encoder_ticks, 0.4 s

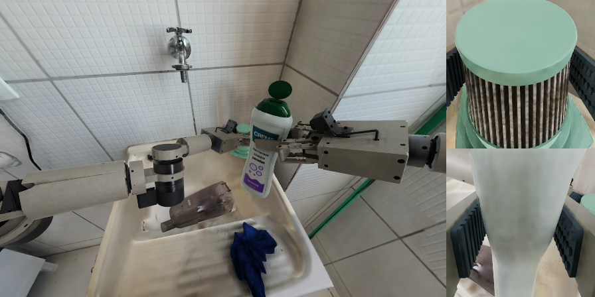R joints 75 65 129 107 -34 -15 -25, 612 -92 242, 59 70 -41, 76 -64 0, 34. L joints -45 104 22 -53 -44 23 -75, 801 -78 104, 69 -60 -41, -64 -77 4, 58. Base. Camera 377 -2 445, 71 0 -70, 0 -100 0
2904,2786,3517,3266,1666,1874,1759,34,1531,3236,2302,1444,1546,2312,1196,58,0,0,2048

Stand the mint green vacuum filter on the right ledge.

2904,2786,3517,3266,1666,1874,1759,0,1544,3266,2349,1523,1489,2257,1224,16,0,0,2048
